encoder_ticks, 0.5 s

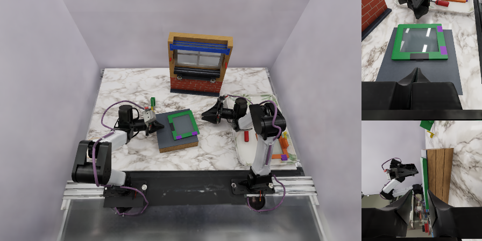R joints 7 121 45 63 -68 79, 351 -91 89, 25 96 -9, -4 -8 -100, 30. L joints -6 81 30 18 65 31, 282 131 106, 25 -94 -24, -97 -26 0, 0. Camera -167 47 949, 50 -1 -87, -2 -100 0
2123,3424,2557,2764,1273,2943,30,1980,2971,2388,2257,2792,2398,0

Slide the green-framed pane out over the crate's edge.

2126,3461,2546,2846,1274,2954,30,1980,2971,2388,2257,2792,2398,0
